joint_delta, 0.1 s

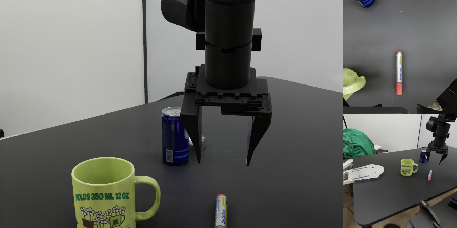R joints 1 112 78 -47 10 48, 364 10 128, 16 -18 -97, -74 -67 0, 60. Camera 30 376 355, 73 -60 -33, -64 -77 0

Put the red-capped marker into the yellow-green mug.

R465567549503472463490
